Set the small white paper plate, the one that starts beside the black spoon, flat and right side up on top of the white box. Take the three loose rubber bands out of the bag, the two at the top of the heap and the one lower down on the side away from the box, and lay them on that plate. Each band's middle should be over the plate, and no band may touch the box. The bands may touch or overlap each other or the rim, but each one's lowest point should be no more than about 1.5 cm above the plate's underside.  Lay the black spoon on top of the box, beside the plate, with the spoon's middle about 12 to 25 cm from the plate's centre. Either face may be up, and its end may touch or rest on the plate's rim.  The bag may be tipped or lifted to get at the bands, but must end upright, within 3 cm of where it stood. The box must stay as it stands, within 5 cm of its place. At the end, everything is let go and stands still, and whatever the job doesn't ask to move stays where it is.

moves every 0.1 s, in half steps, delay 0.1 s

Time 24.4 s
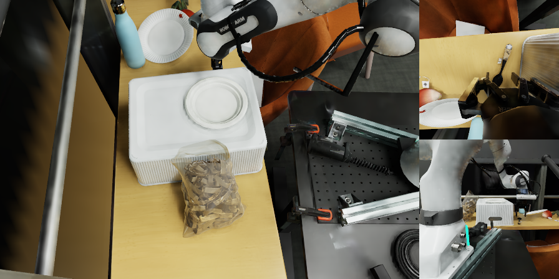C563 R503706425500600500503500400067e577575359

R506530500
R504526502
R502524502
R500524502
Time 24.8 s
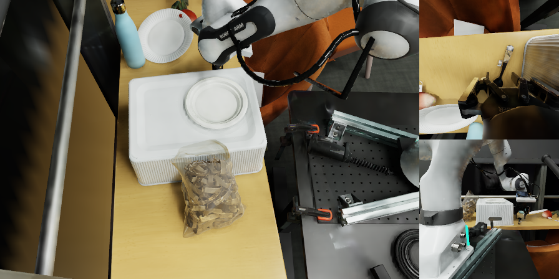C563 R504711424500600499504499400067e576578359

R498524502
R498524502
R496520504
R496516506
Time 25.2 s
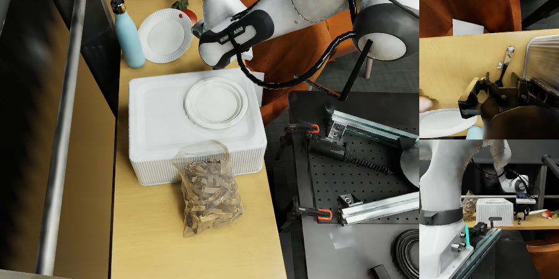C563 R504714424501600499504499400067e576579360

R494510506
R494506506
R494504506
R494504504
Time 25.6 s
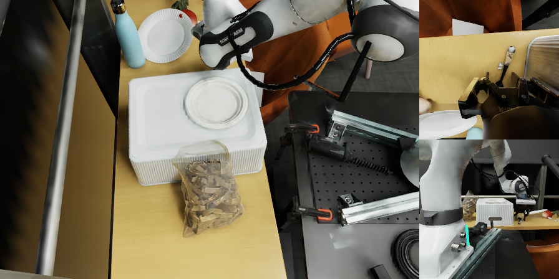C563 R504715424501600499504499400067e575580360

R496506504
R498506502
hold
hold
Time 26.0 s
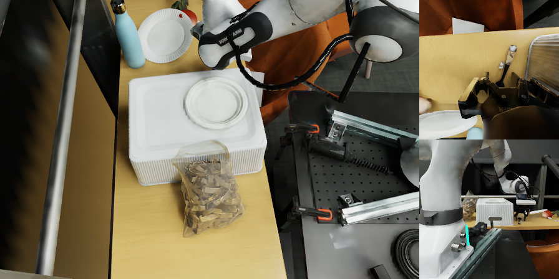C563 R504715424500600500504500400067e575581360

hold
R500498500500500500460
R500498500500500500460
R502498498500500500460
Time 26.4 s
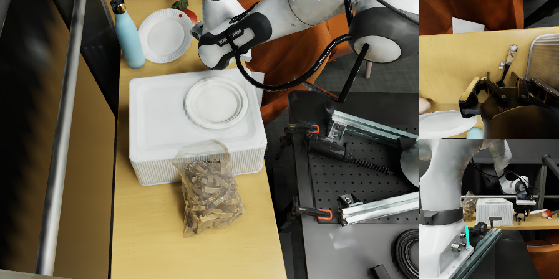C563 R503716425500600500504500400060e575581360

R504500496500500498460
R506504492500500498460
R509506488498500498464
R511500489498500498470
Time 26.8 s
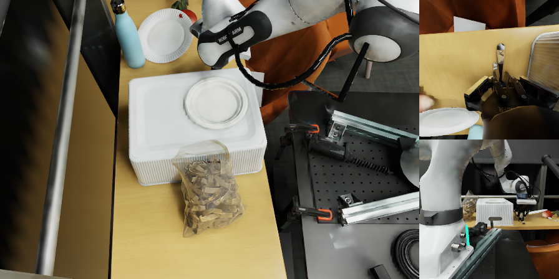C563 R502715426499600500504500400031e575581361

R511500489498500498470
R511500489498500498470
R511500489
R511500489
R511500489
R511500489
R511500489
R511500489
R508500492
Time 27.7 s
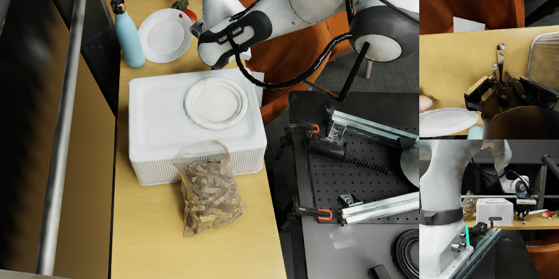C563 R503715425499600500504500400031e575581361

R506500494
R506500496
R504500498
hold
